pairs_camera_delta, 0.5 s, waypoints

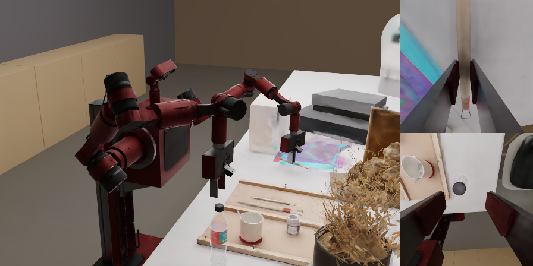R 57 180 1418, -1 94 33, -41 30 -86, 55. L 469 142 2267, 0 94 34, -70 24 -67, 14. Base. Head 1 47. Camera 962, 0 -94 -34

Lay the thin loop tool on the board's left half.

R: position x=+0 y=+0 z=+0 rotation rx=-0.1 ry=+0.0 rz=+0.0 grip=-1 | L: position x=-31 y=+0 z=-69 rotation rx=+0.4 ry=+35.5 rz=+12.3 grip=-14 | base forward=+0 left=+0 turn_left=+0.0 | head pan=+0.0 tilt=-0.1
